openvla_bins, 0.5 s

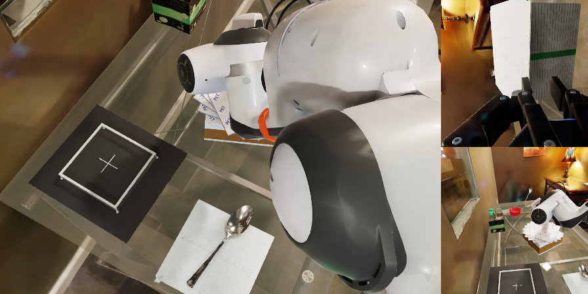R 200 -220 851, 76 -27 59, -35 59 72, 28. Camera 801, 6 -45 -89

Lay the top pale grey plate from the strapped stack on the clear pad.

128 128 128 127 128 128 81
